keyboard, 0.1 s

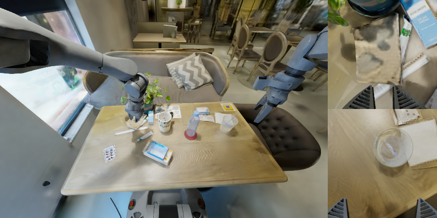R 509 452 416, 0 100 0, 48 0 88, 94. L -193 565 472, -26 94 23, 87 33 -36, 26. Base. Camera 685, 0 70 71, 100 0 0

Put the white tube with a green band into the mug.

L> a1 r2 w4 i1 q1
